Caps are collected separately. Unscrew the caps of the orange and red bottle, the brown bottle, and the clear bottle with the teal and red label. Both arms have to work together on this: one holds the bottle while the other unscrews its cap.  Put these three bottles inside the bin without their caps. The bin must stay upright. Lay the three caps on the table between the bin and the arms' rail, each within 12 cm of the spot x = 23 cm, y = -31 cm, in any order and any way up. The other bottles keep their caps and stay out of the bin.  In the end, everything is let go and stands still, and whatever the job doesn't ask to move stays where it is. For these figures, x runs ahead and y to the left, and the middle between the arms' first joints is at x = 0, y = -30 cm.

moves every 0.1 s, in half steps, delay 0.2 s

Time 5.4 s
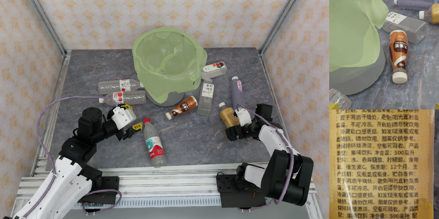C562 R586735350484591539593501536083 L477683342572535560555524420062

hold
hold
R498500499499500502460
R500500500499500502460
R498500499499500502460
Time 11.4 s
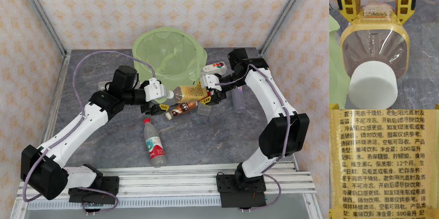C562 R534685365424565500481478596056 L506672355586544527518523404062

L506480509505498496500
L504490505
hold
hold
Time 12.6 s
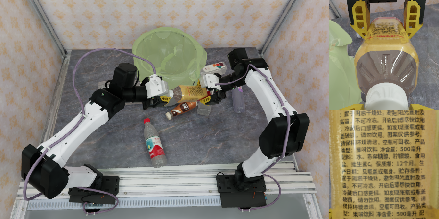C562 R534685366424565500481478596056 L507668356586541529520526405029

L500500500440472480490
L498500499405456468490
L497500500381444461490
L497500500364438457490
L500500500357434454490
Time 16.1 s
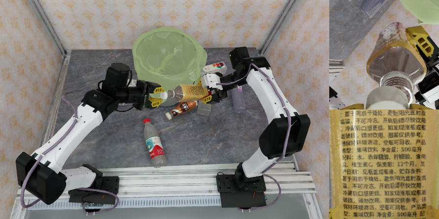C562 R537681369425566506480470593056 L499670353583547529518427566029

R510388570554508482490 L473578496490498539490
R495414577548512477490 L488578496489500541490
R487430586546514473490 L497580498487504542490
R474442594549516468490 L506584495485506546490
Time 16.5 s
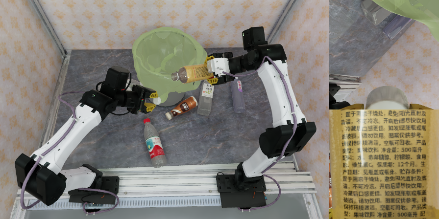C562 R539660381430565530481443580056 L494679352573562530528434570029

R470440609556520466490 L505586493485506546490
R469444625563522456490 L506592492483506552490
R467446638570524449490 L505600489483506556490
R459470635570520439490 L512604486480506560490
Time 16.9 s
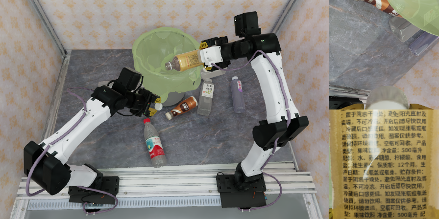C562 R533653393442567546472431566056 L496689351560577523542446573029

R455492624566516434490 L513606485479506558490
R452508610559514434490 L510602485480506557490
R453512602555514436490 L506600485481502555490
R454522590547512443490 L503598482482500553490
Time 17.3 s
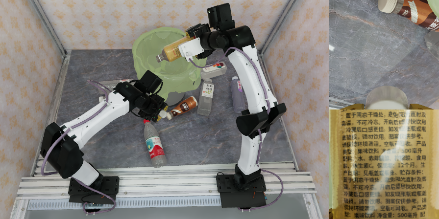C562 R522657410464568564450428548056 L501701349540591513558464573029

R451530581542512451490 L504596481481500552490
R458544563529510459490 L501594481483498549490
R461554553521508466490 L500592483482496546490
R473564539510506475490 L495588482486496541490
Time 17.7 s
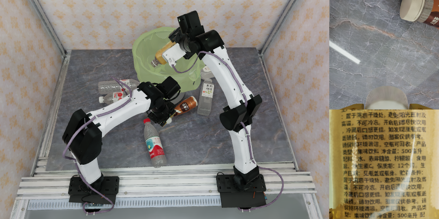C562 R513669419483568571431440540056 L506713348522597507566480572029

R481570528502504480490 L494584484488496538490
R483576520495500487490 L493582485490496532490
R482590515486498488490 L495580489491496528490
R482600512484496491490 L490578490491496523490
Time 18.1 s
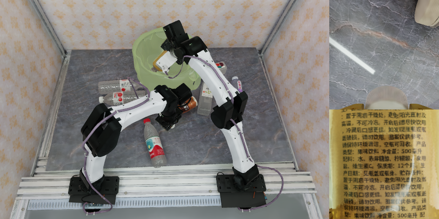C562 R510683422491572569424450542056 L509722347510599504568491572029

R481606509482496495490 L486576492493496517490
R484596509482496497490 L484570491494496515490
R486592512484498501490 L481572489494496515490
R489580512489500502490 L478572487491498516490
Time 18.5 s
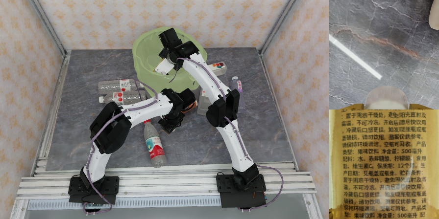C562 R508698422493579561421458545056 L510728347506600503568494573029

R496556512493502503490 L475568483491498516490
R498528513 L477556484491498516490
R496510517504502505490 L479548485492498514490
R496510517504502505490 L480544486492498514490
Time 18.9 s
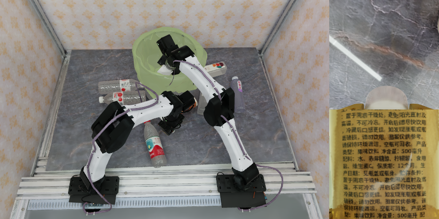C562 R507708422493584554420463547056 L510732346504600502568496573029

R496510517 L479544485492498514490
R497510515 L479544485492498514490
R497510515 L479544485492498514490
R498510513 L480538486494498513490
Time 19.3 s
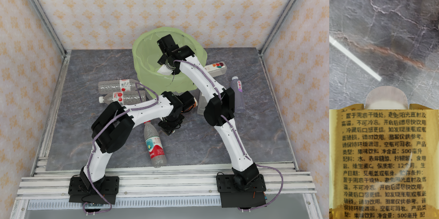C562 R507708422492583555420462547056 L510733346504600502568496573029

R499510509 L487524491496498509490
R499506504 L492508497
hold
hold
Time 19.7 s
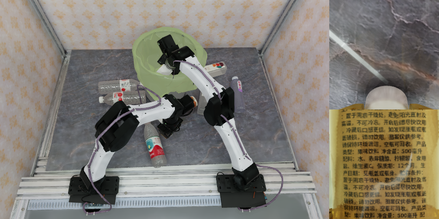C562 R507710424492583556421461547056 L507738345499600499568502574029

hold
hold
hold
R500500500498502499522 L498498499499500502534
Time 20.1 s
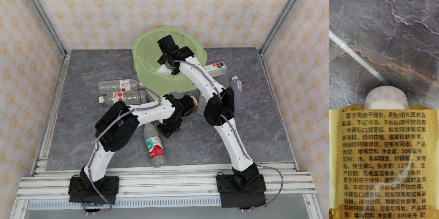C562 R507710424492582556421460547056 L507738345499600499567501574029

R500500500498502499522 L498498499500500500534
R501498498498500499519 L498498499500500500529
R505494493
R505490493
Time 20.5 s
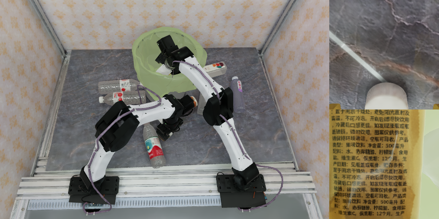C562 R506711425492582556422460548076 L507738345499600499567501574061

R505488493
R502488497
R496478495500508510500 L492488494498500503500
R492466494500516522500 L488478489495500507500
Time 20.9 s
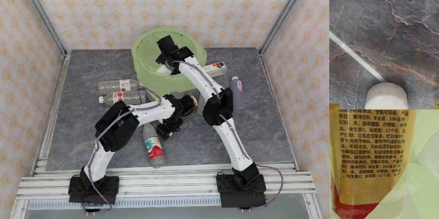C562 R507711424493583555421461548076 L507738345499600499567501574061

R486438492500530542500 L487454491497504505500
R481412489500540556500 L492428497499508504500
R482376487499556575500 L500394514513534492500
R486344488501568589500 L502366526527558482500
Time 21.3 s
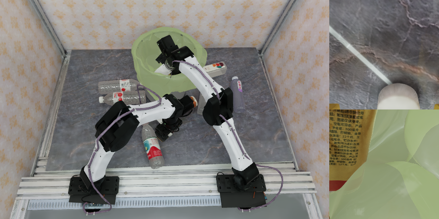C562 R506710423490584554432455558076 L505736343495600497567506574061

R493322485499578599500 L476348520539586476500
R499316484497584605500 L458340515548604473500
R503330478492584606500 L436356504554618475500
R504346473486584605500 L433368512560626474500
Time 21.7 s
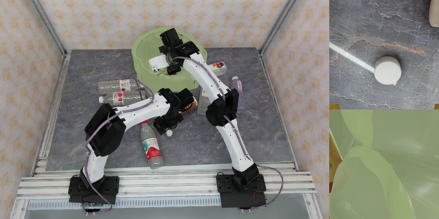C562 R504692422478578559478438575076 L503718344505599509587491549061

R510366454478578594500 L434378515568630476500
R516384438471572587500 L442378510572632474500
R526402411463562574500 L450380502578632476500
R531410392458556563500 L453382497584630478500
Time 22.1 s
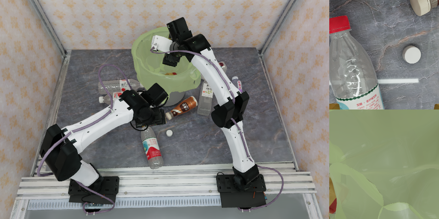C562 R506676418472573562535447577076 L486701344523594525597478493061

R532424381456546552500 L456386496587618483500
R533442379456540545500 L457386499591606488500
R524450402467528533500 L469402505577578491500
R516452421479520527500 L481418506565556491500
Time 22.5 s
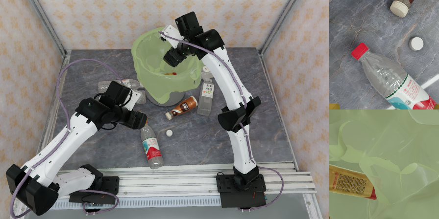C562 R512665404469577556566475571076 L472688343544582537580483443061

R504464449489510519500 L502442504545540492500
R496474468495504514500 L513458502532530493500
R492480477499500509500 L522462503524522490500
R491482481500498507500 L521462505521518490500
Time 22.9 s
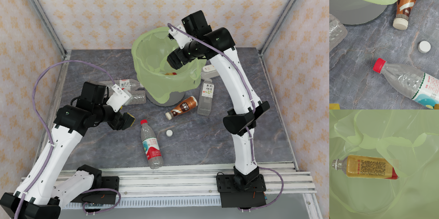C562 R515661397467579552574487566076 L467682344550575544569496428061

R491482481501496506500 L519462504520514489500
R490480483503496507500 L518462505518512488500
R490480486504496505500 L517464507518510488500
R494480491504498505500 L513470509514506490500
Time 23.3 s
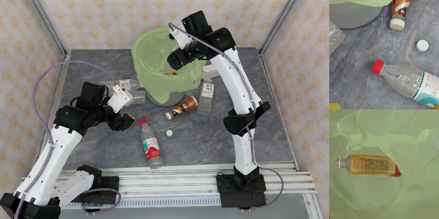C562 R514662395467579551574489566076 L468681343553573543566497425061

R496484499505500503500 L509480509510504492500
R499492504 L504490508505500496500
R498496506 L501494506
R498496506
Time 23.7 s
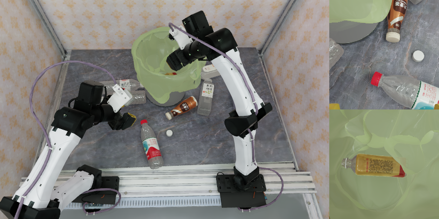C562 R514660394465579551574490567076 L470678344557568546563499422061

R498496506
R498496506
R499496504
hold
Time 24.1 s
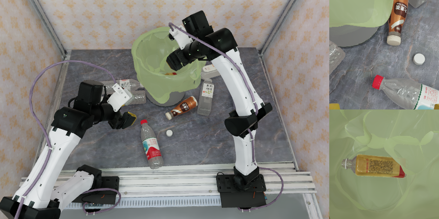C562 R514659394465578551574490566076 L470677344557568546563499422061

hold
hold
hold
hold
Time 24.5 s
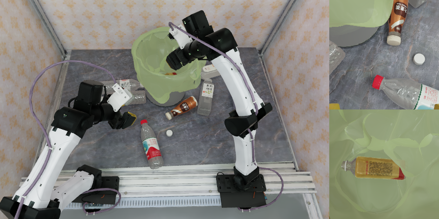C562 R513659394465578552574489566076 L470677344557568546563499422061

R511492484496528509478
R522486469491558520478
R524492431489580526487
R521496410493592531500
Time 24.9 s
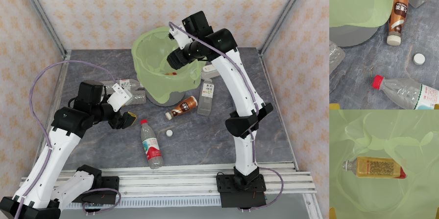C562 R514660391467579552579493560055 L470677344557568546563499422061

R515538405492602533500
R508570418494610537500
R502620445494618540500
R499656463494624540500
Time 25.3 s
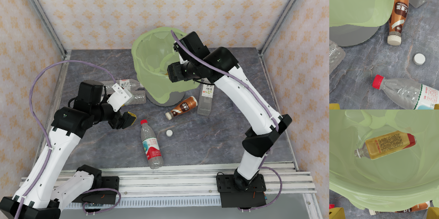C562 R514663371479579558597508525054 L470677344557568546564499423061

R503672482498622538500
R505674493502618536500
R509644509506594523500
R512626518504572508500
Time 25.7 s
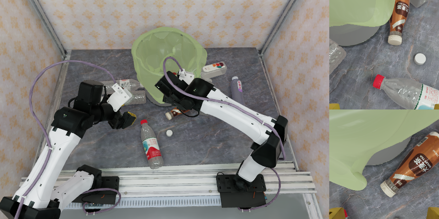C562 R514689362498581558593523471054 L470677344557568546564499423061

R513582519504544498500
R515548513503526492500
R518528510502514490500
R520524507500510486500
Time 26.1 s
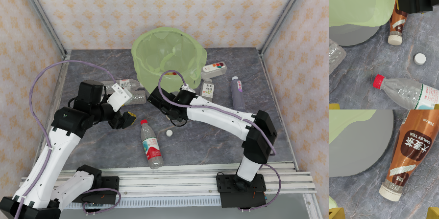C562 R513702363506581558580531448054 L470677344557568546564499423061

R521526505500506483500
R522526503499506480500
R520526502498504482500
R517520500498502486500
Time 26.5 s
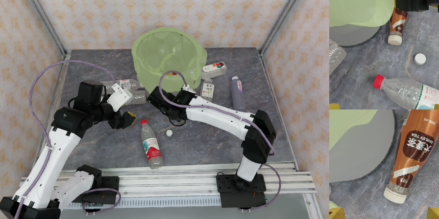C562 R513702364508580559578532446054 L470677345557568547564500423061

R514508498497500491500
R512502496497500493500
R511504495496500495500
R507502497
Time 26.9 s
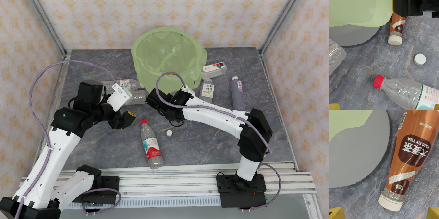C562 R514704364512580559578529445054 L470677345557568547564500423061

R504502498
hold
hold
hold
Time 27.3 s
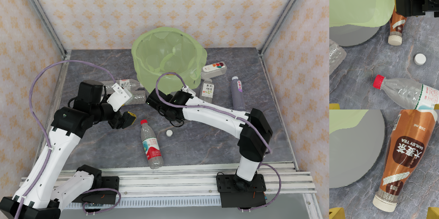C562 R515705364514580558579527445054 L470677344557568547564499423061

hold
R484528489490514522504
R467558477479528541500
R472602495468540549500
R479632520462548547500
R486622549471540538500
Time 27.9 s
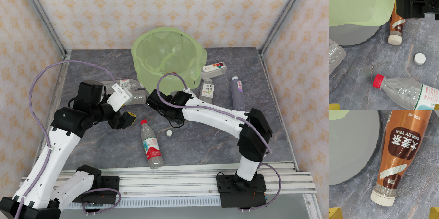C562 R515711361512585552571529436057 L470677344557568546564499423061

R484598562484530530500
R479572551494514525500
R479560541500506522500
R483550527499502516500
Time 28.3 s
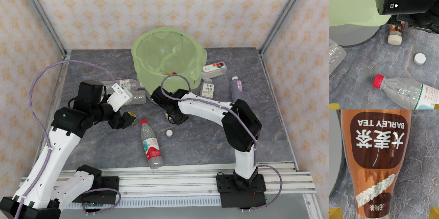C562 R517729369512592538555526420057 L470677344557568546564499423061

R489544519498502510500
R486528512499500509500
R487518508500498510500
R487510505500498510500
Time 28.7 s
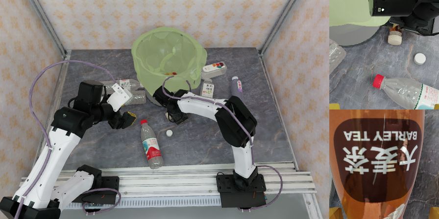C562 R518735371512592537552526419057 L470677344557568546564499423061

R487506505500498510500
R487504505500498510500
R487504505499498509500
R491502503500498507500
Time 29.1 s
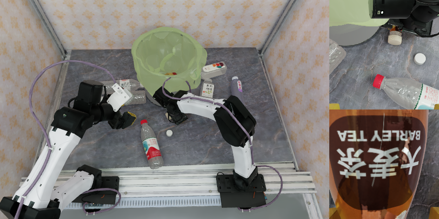C562 R518736372511592537552527419057 L470677344557568546564499423061

R492500504
R493500503
R496498502
R496498502
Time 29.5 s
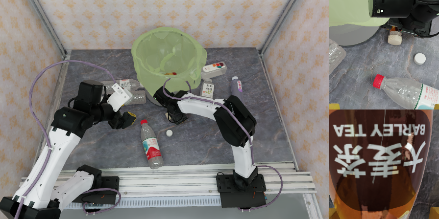C562 R517737372509593537551527419057 L470677344557568546564499423061

R496498502
R496498502
R496498502
R496498502
R496498502
R496498502
R496498502
R496498502500500503460
R496498502502500501460
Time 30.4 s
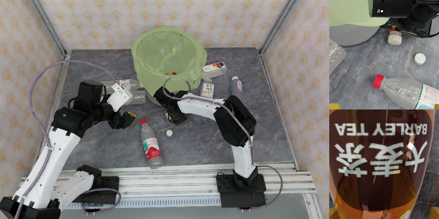C562 R517737372509593537552527419057 L470677344557568546564499423061

R504498498498500499461
R511500495498500496464
R512500494496500495465
R511500495496500495465
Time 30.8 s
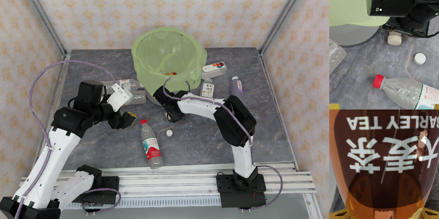C562 R515737373506592538551530419036 L470677344557568546564499423061

R515490489496502492490 L505500503504504501500
R519480484494502491490 L510498507507506500500
R514456466496506492490 L519500511512510501500
R509432452500512497490 L527502517516514501500
R475400427496510517490 L545500529529522501500
R442372408494508537490 L556500542539528500500
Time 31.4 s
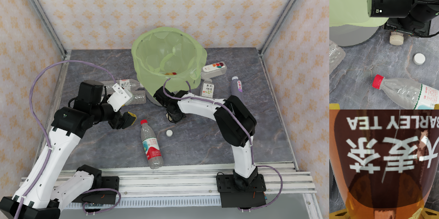C562 R518736370510593535551525418036 L472677344558567546562501421061

R436358417484504562490 L576518545544536504500
R444356434471504580490 L588528545547540506500
R468372463463504584490 L593534541547540506500
R488390482461502580490 L589536537545536505500
